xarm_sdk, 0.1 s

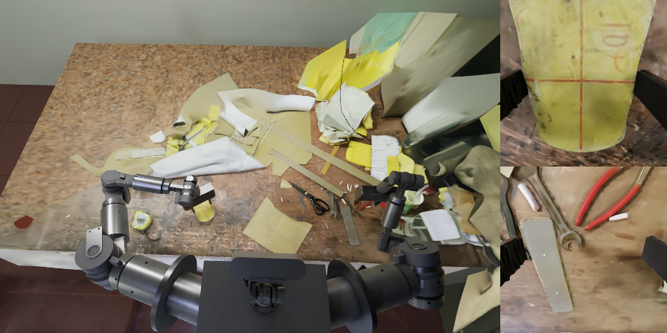R 422 -532 93, 2 2 -100, 0 -100 -2, 96. L 399 301 42, 0 -1 -100, 51 -86 1, 87. Camera -116 38 1419, 48 1 -88, 3 -100 0
right.set_servo_cartesian([421.9, -531.7, 92.9, -178.9, -1.2, -0.1])
right.set_gripper_position(849)
left.set_servo_cartesian([398.7, 300.9, 42.4, 179.6, 0.4, 31.0])
left.set_gripper_position(771)

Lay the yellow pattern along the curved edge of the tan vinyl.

left.set_servo_cartesian([400.6, 296.6, 42.4, 179.8, -0.3, 30.9])
left.set_gripper_position(675)
